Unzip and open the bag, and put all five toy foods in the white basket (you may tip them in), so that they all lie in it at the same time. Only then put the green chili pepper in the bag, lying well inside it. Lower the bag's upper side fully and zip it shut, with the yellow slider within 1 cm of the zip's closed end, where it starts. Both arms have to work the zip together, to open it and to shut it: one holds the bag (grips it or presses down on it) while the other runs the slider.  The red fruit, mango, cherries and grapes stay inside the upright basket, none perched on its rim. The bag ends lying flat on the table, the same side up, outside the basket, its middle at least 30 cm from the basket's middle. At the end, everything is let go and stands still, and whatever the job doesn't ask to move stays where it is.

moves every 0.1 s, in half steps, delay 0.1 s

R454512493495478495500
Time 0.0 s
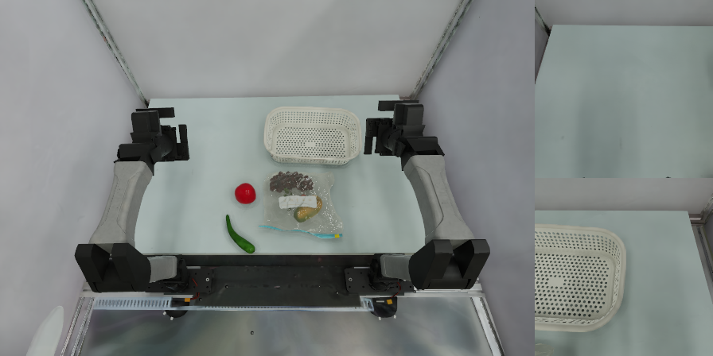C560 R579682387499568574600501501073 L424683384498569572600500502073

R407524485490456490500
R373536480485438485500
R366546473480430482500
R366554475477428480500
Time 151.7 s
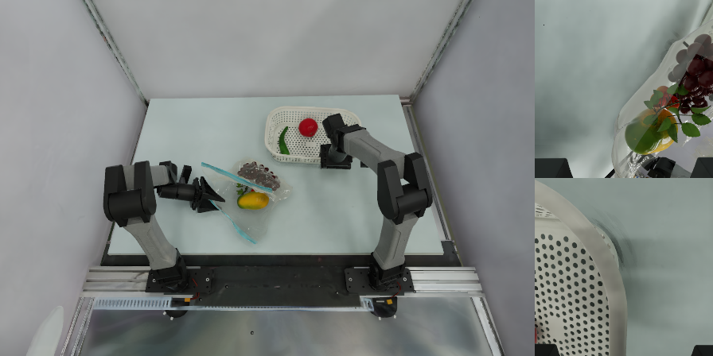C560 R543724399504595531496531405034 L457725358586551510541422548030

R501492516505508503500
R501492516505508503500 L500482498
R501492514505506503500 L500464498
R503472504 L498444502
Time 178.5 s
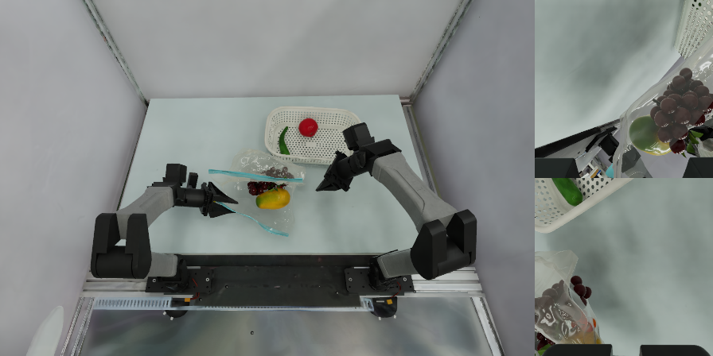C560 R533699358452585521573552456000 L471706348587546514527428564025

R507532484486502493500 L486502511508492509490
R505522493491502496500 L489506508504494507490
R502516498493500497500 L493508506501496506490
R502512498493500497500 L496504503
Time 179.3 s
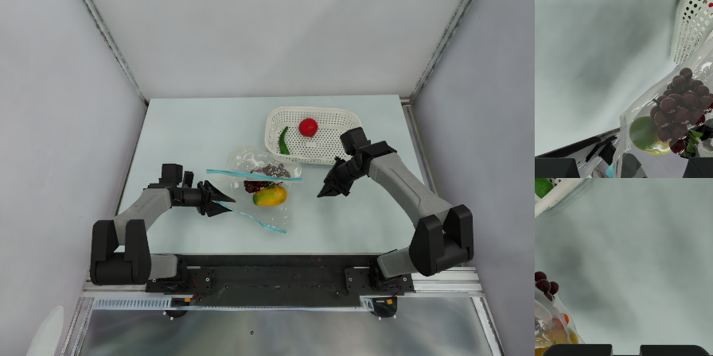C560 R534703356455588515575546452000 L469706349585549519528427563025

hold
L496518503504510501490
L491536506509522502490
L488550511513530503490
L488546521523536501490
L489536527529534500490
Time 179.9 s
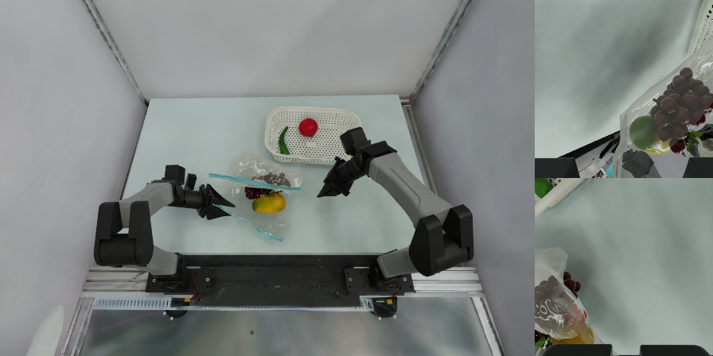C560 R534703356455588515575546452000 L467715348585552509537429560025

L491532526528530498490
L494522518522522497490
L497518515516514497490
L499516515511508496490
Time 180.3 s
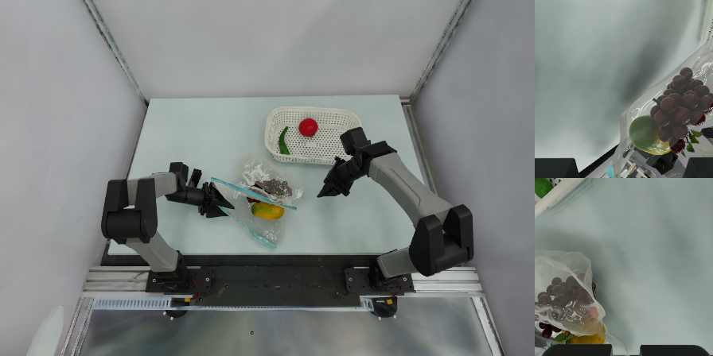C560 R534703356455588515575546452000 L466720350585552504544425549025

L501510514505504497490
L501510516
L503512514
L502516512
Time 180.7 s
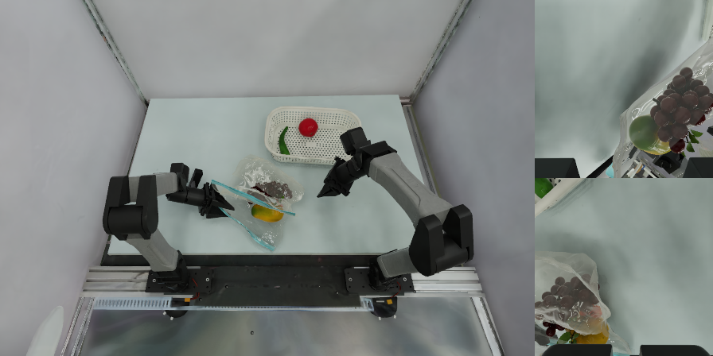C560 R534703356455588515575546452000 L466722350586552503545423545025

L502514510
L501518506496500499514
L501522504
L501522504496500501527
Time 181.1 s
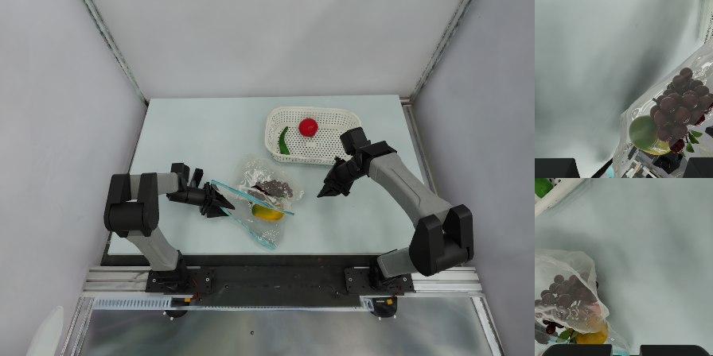C560 R534703356455588515575546452000 L466723351587550504543421544040

L500518500494500501513
L500516498494500501507
L500516498494500501500
L500516498494500501500
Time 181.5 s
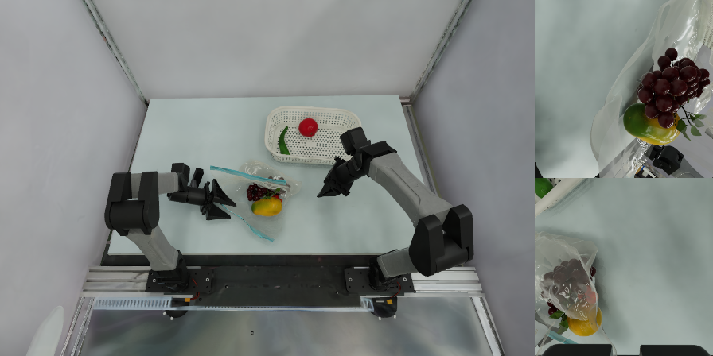C560 R534703356455588515575546452000 L466723352587549504543421543051

L500516498494500501500
L500512498
L500508498
L500506498
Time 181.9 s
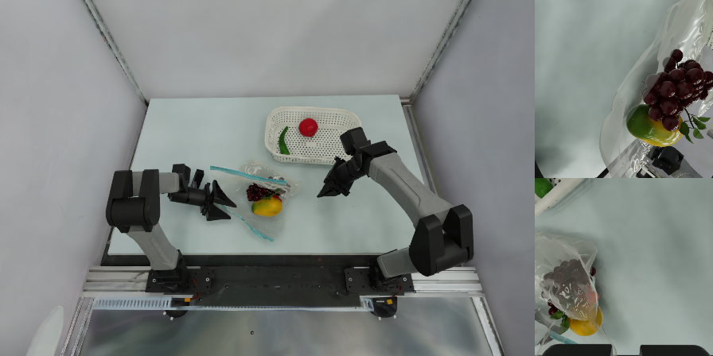C560 R534703356455588515575546452000 L466725352587549503543422545051

L500504498
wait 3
L501504506498492502500
L503504514498484502500
L503500514494480501500
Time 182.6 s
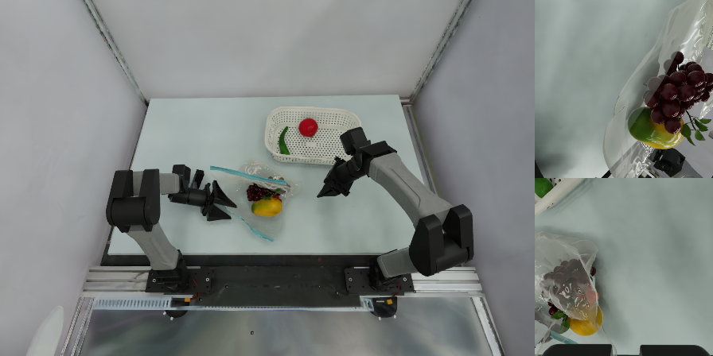C560 R534703356455588515575546452000 L466727352587549506541421544051

L503496516492476502500
L502498520495474505500
L501498522493472506500
L499498516489478506500
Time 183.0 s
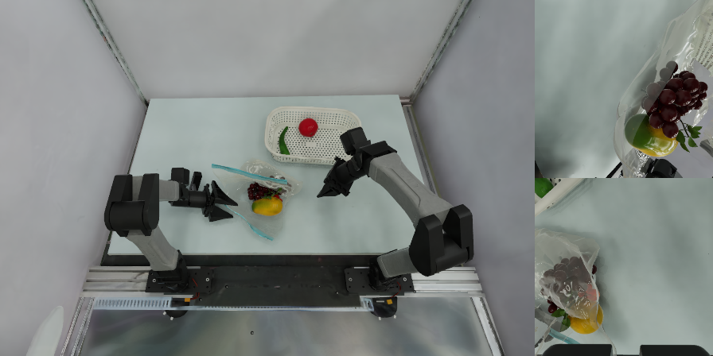C560 R534703356455588515575546452000 L467727354587547516535419547051

L498498511489486506500
L496498509493490508460
L496500511499494506460
L496504509500494508463
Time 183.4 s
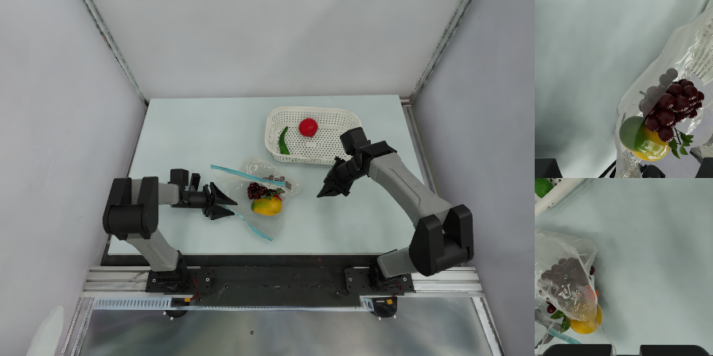C560 R534703356455588515575546452000 L468725355587546517531421553029

L495510507500496510473
L495508507502496510473
L493510506502498510473
L495510505502498508490
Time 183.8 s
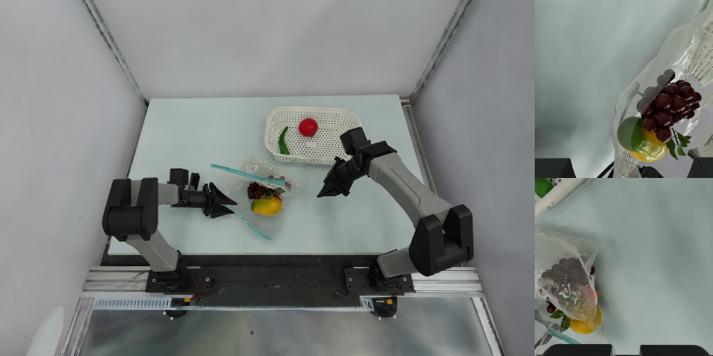C560 R534703356455588515575546452000 L468725355586547518532422554028

L496510503502498508490
L496508503501498506490
L495508503501498506490
L496508503
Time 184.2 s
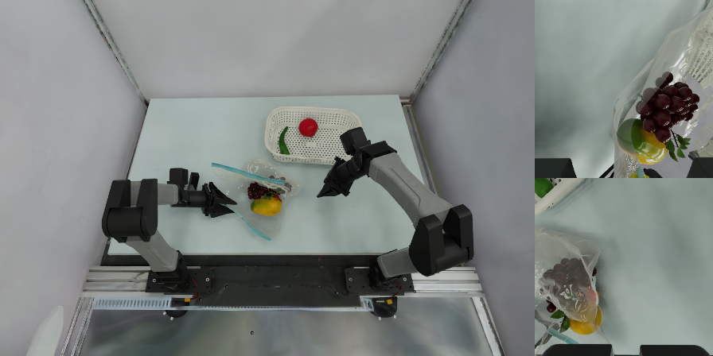C560 R534703356455588515575546452000 L467725356586548519532422553028

L498508500
L498508500
L496508501
L496508501
L496508501
L498508500
L498508500
L498508500
L496494503493500506490
L496478503485500505490
L497464505480500504490
L500450508479500498490
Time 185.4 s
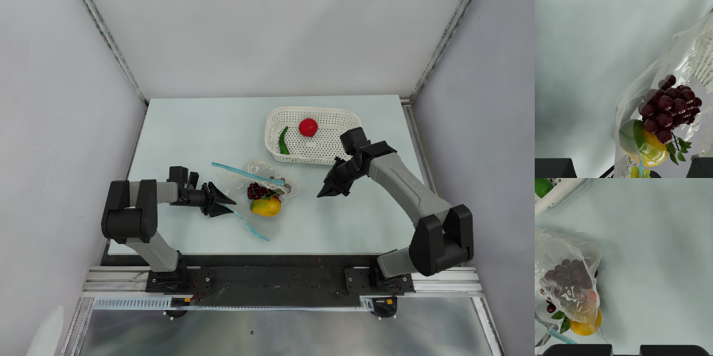C560 R534703356455588515575546452000 L466724355582554515536428559027

L506436507473496489490
L510424508472490481490
L513416505466486474490
L515412505459484472490
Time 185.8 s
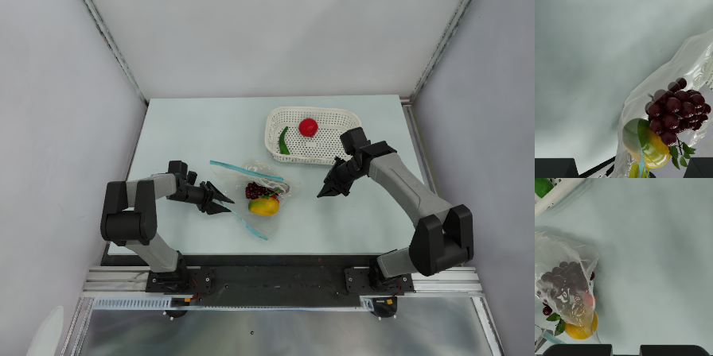C560 R534703356455588515575546452000 L465721354580559509538438569026

L518408506457482468490
L517404511456478466490
L517400513456476466478
L517394515458476464486
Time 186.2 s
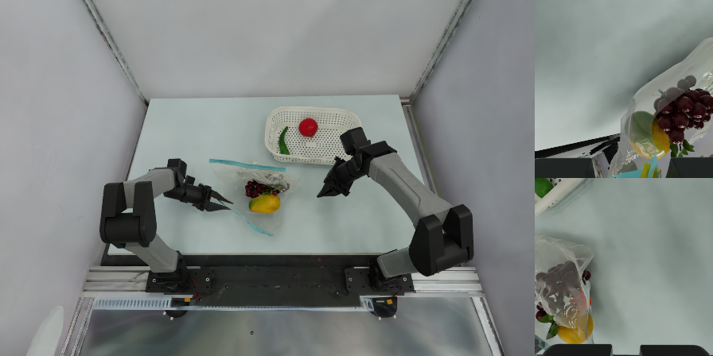C560 R534703356455588515575546452000 L466713352581558501530457585014

L517392515456476464487
L515392515455474462487
L516394517455474462490
L514396518456474464490
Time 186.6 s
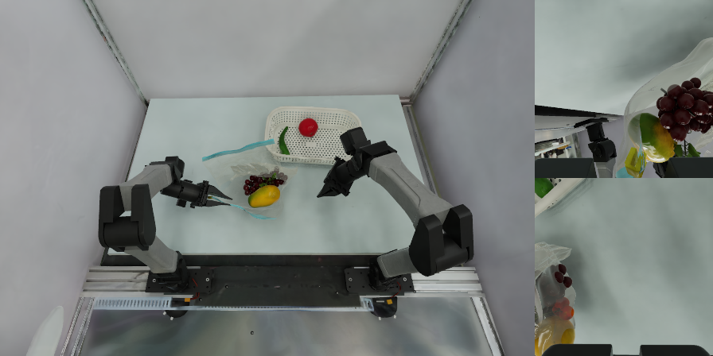C560 R534703356455588515575546452000 L467704351584554496520476595013

L514400518454474465490
L512402518452472465490
L510420520463476469490
L508436521476480472490
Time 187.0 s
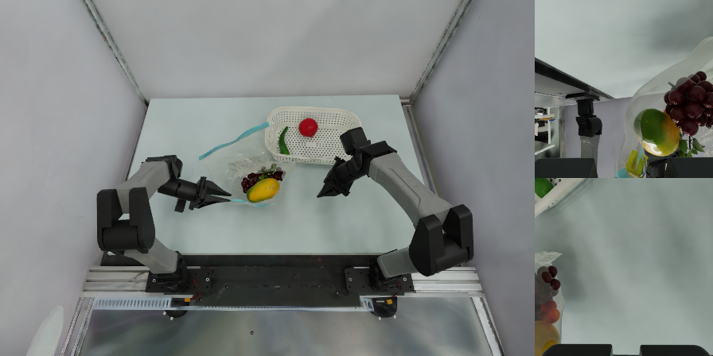C560 R534703356455588515575546452000 L468697350587549493512492599013

L508448521484484475490
L506452519487486476490
L506454517489486476490
L506454517489488478490
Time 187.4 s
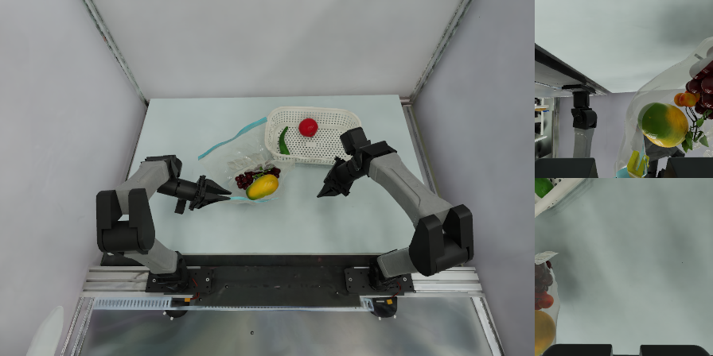C560 R534703356455588515575546452000 L468696351588546494509497600013

L505458515492490479490
L507464513496492482490
L506472509501494484490
L506476507503496487490
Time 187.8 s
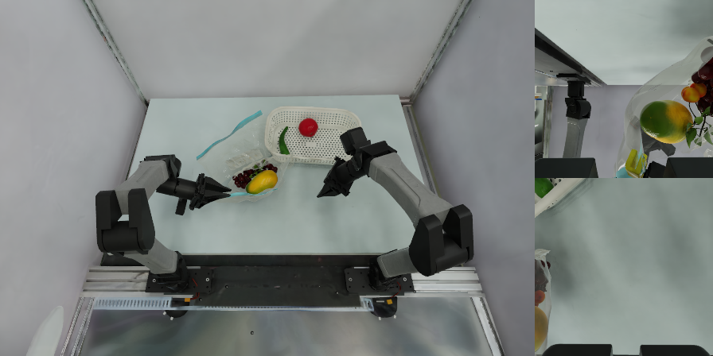C560 R534703356455588515575546452000 L468692353591542495504503600012

L503482504506498491490
L502488502505500493490
L502494500505502497490
hold
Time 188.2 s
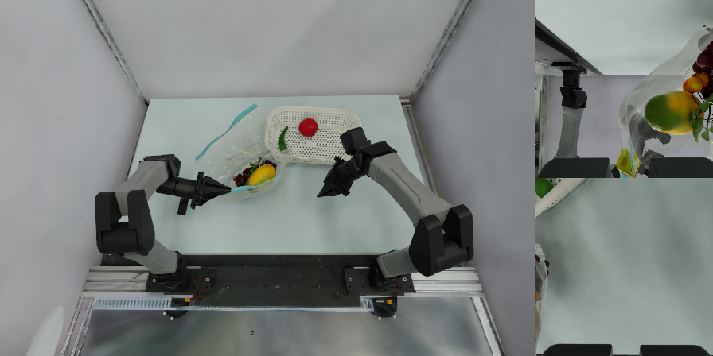C560 R534703356455588515575546452000 L469690353593537497503502600003

hold
hold
hold
hold
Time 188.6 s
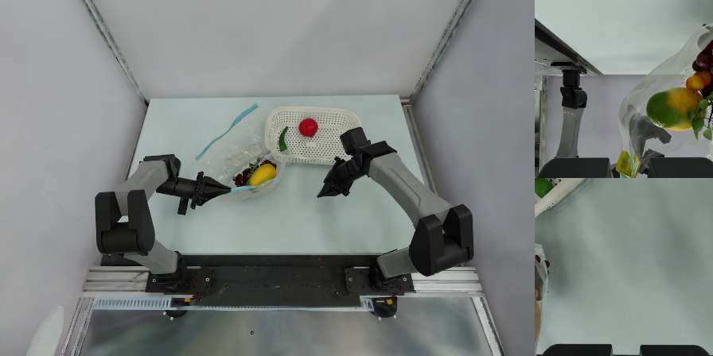C560 R534703356455588515575546452000 L469690353593537497503501600003

hold
hold
hold
hold
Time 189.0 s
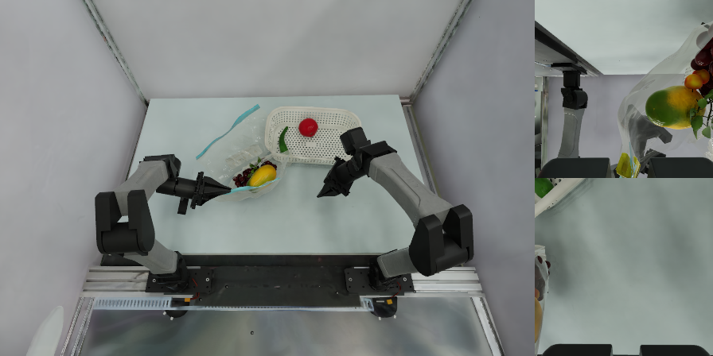C560 R534703356455588515575546452000 L469690353593537497503500600003

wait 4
L498520498509504506497
L495536497519508512497
L497550495526510517497
L496560491527510521498
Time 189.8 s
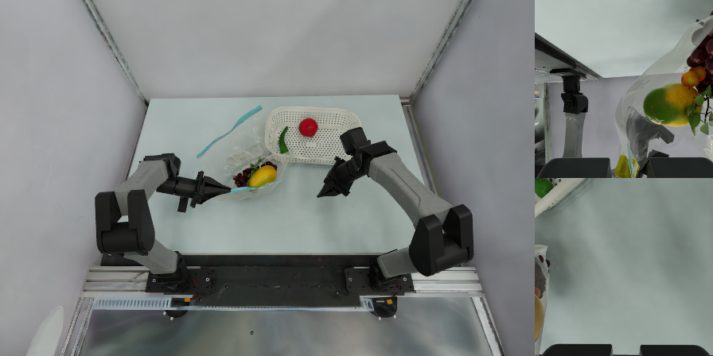C560 R534703356455588515575546452000 L468692354591541499506490599003

L497564484525508521498
L499564478523508520498
L499562478523508520498
L499558478525508521498
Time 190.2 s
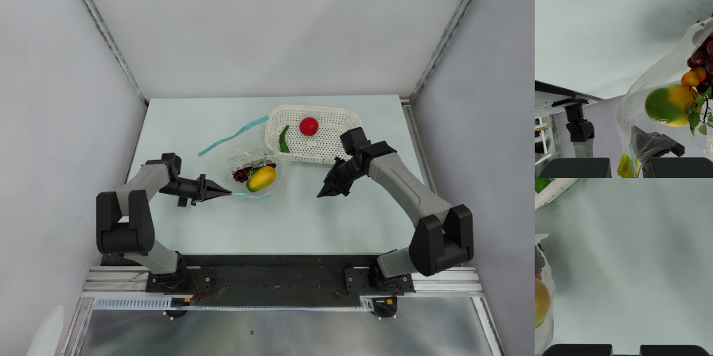C560 R534703356455588515575546452000 L468700354587548503512473596003

L499556478525506521498
L499554478525506521498
L497554478525508519498
L497554478526508517498
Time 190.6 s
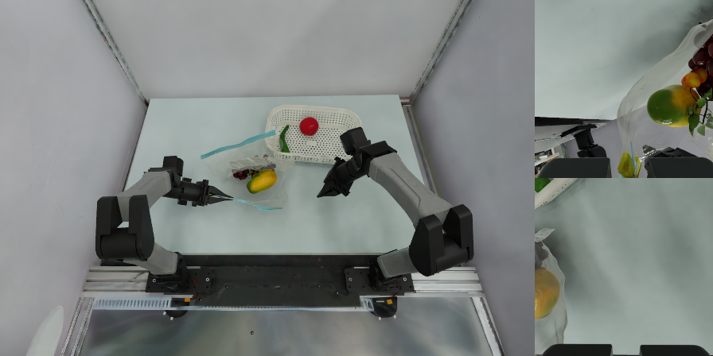C560 R534703356455588515575546452000 L467707354583555509518459589003

L497554478528510515498
L497552476528510515498
L497550478526510515498
L497544478523510513498
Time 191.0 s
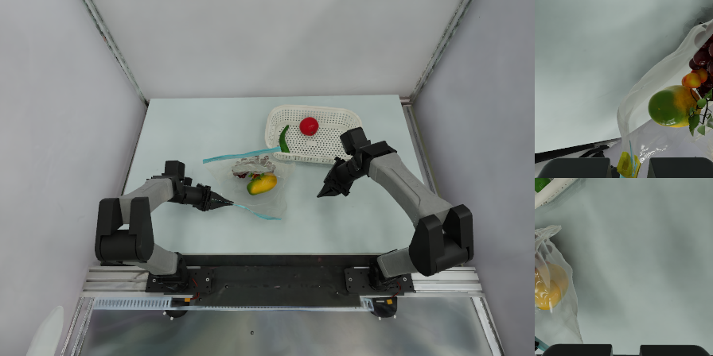C560 R534703356455588515575546452000 L467714354580559514524448582003

L498538480519508510498
L500526480511506506498
L502522479509504504498
L502522481509504504498
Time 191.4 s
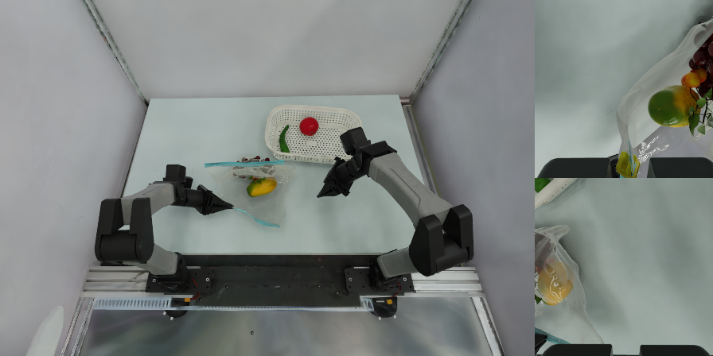C560 R534703356455588515575546452000 L466719353577561518530440575003

L502522481509506506498
L502522481511506506498
L502524481511506506498
L502520479507504503498
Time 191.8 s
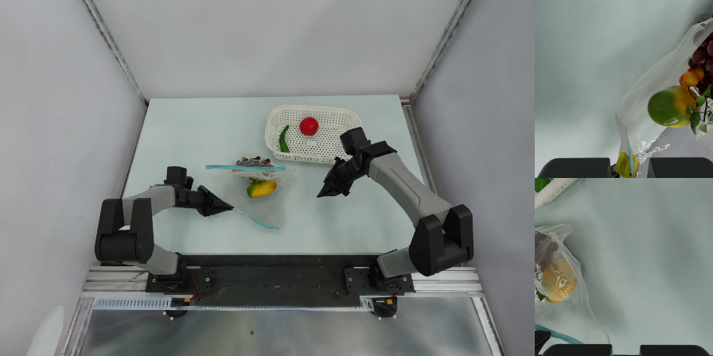C560 R534703356455588515575546452000 L466722353576562521532437571003

L502512481
L502510481
L502510481
L502510481
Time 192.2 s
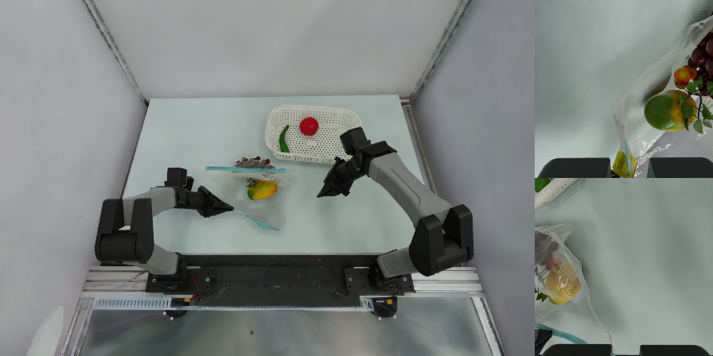C560 R534703356455588515575546452000 L466722353576562522533436569003

L502510481
L502510481
L501508484
L501508487
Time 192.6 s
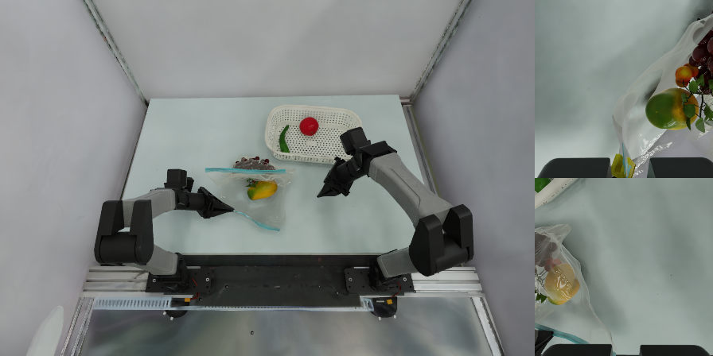C560 R534703356455588515575546452000 L466723352576561522533435568003

L502506491
L501506494
L501506494
L501504496
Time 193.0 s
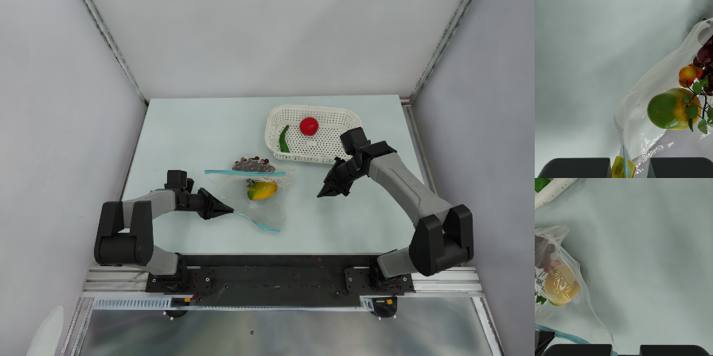C560 R534703356455588515575546452000 L466723352576561522533435568003

L501504496
L499504496
L500504498
L500504498
L500504498
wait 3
L497502484
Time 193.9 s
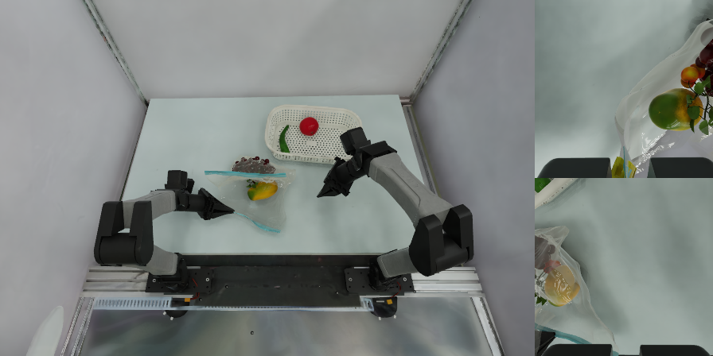C560 R534703356455588515575546452000 L466723351576561521534435568003

L493502469
L491502459
L490500463
L489498478
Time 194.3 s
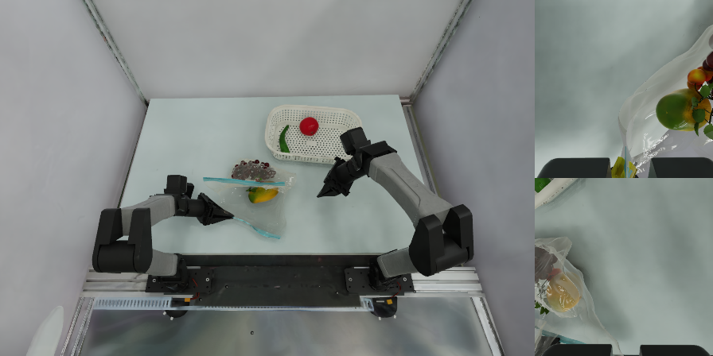C560 R534703356455588515575546452000 L466724345576562520535435568003

L490496492
L491496504
L491496508502496502540
L493496508502496500540
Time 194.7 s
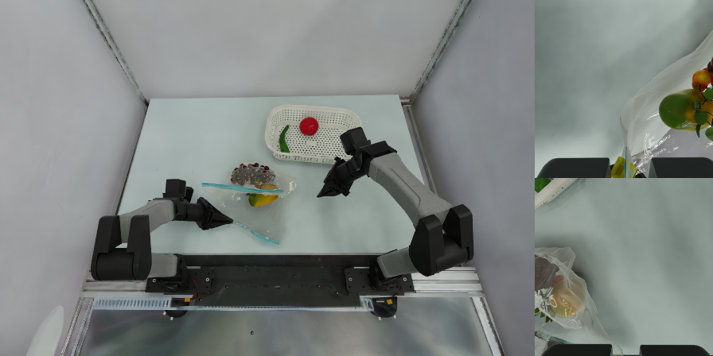C560 R534703356455588515575546452000 L466724343576562519536436568007

L494494509504496499540
L493490516506496499522
L497484517505496497500
L499482516505496495500
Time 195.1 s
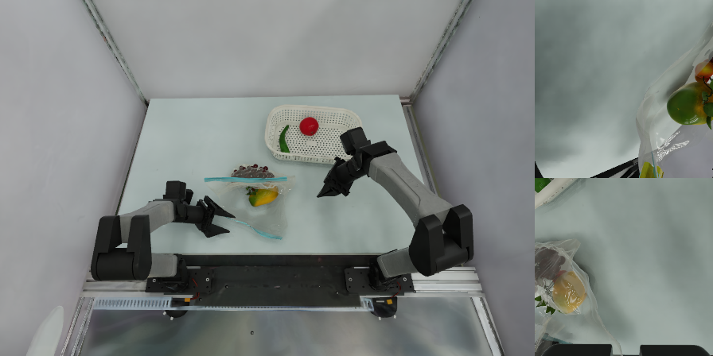C560 R534703356455588515575546452000 L465726341574564518537438569054

L501482516505498495500
L501484514505498495500
L503484514503500495500
L502486512
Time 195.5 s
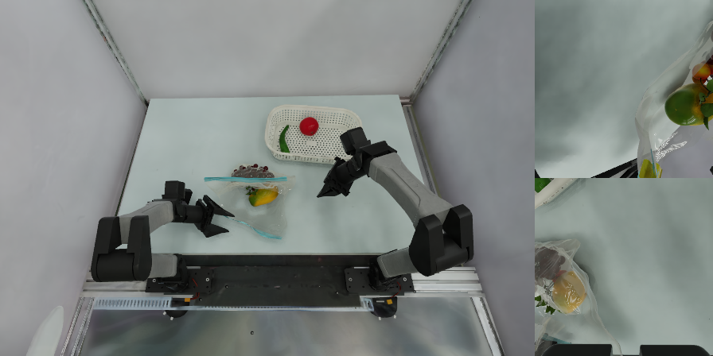C560 R534703356455588515575546452000 L465725342575564519536437569054

L504488509
L498498511507496494500
L495502513513494493500
L492506512515492493500
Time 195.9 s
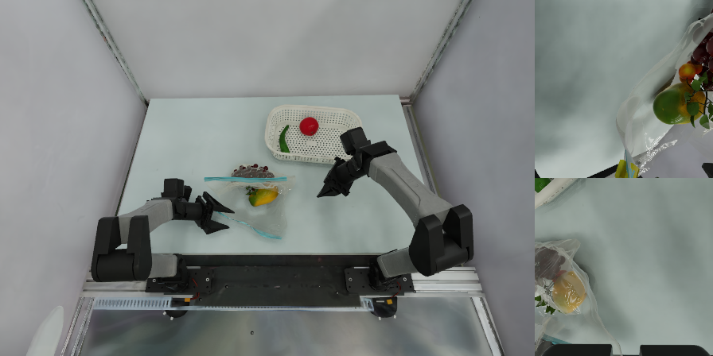C560 R534703356455588515575546452000 L464723347576560526533431564054

L493514495509494492500
L494518491507494492500
L494516493507494492500
L498516490503496493500
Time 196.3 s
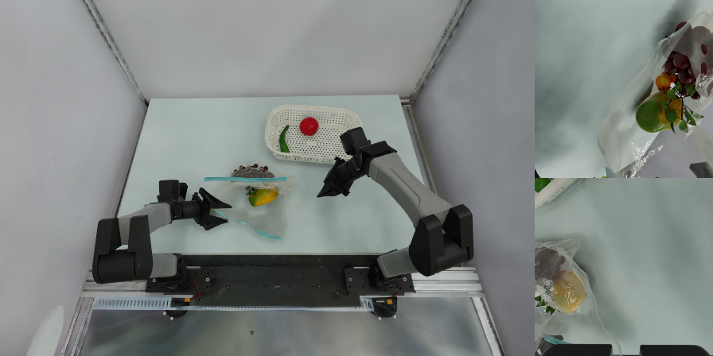C560 R534703356455588515575546452000 L463723350576554535528423557054

L501516484497498495500
L502516481493500495500
L502518481491500498500
L502518481492500500500
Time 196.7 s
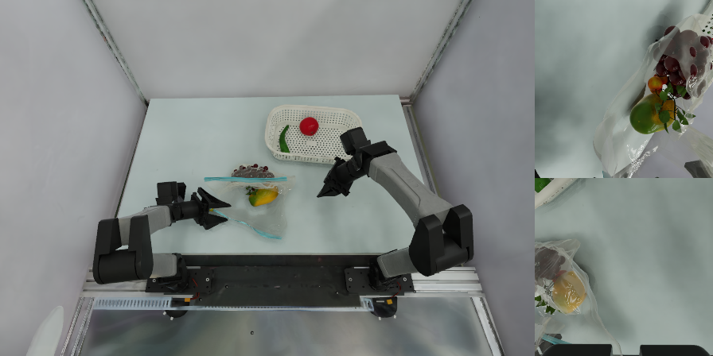C560 R534703356455588515575546452000 L462722350577552537526421556054

L502520481492500500500
L501516485492500500500
L500510492
L499504496
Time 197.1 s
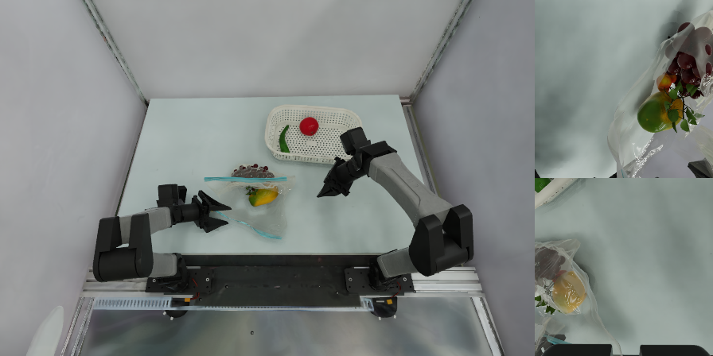C560 R534703356455588515575546452000 L463724348578553535526423558054

hold
hold
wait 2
L505504503
L510508508
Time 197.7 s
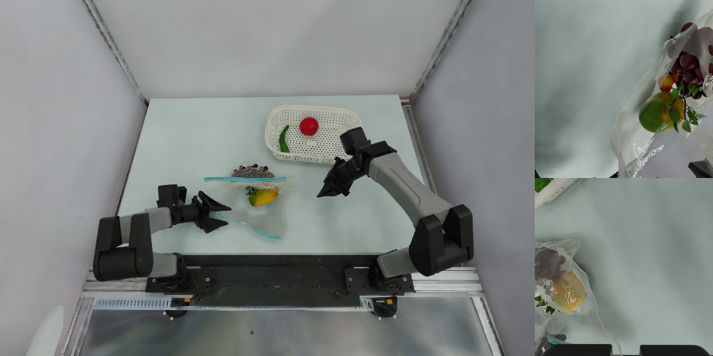C560 R534703356455588515575546452000 L463725348577553535526423558054

L512510510500498500500
L514510509
L511510506494496501500
L512510508494496501500
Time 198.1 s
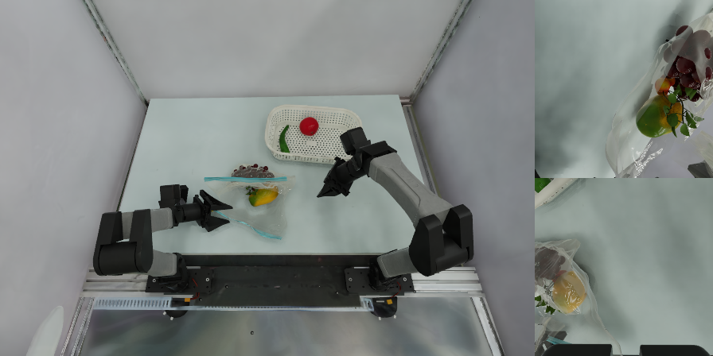C560 R534703356455588515575546452000 L464726350578551536525422557054

L512512508495496503500
L511510506495496503500
L507508503495496503500
L505506503
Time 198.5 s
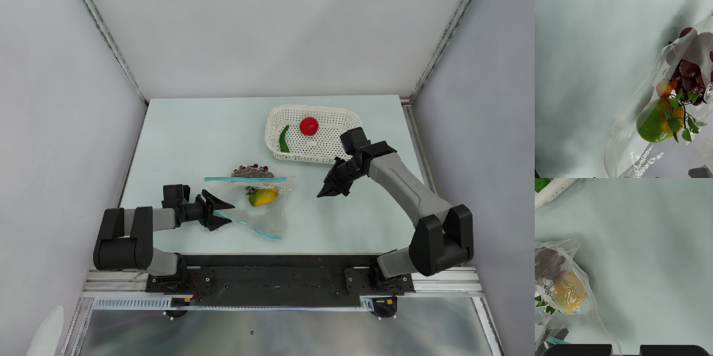C560 R534703356455588515575546452000 L465727351577552537524423558054

L503506504498498500460
L503504504498500502460
L502504500498500502461
L502502502498500502471
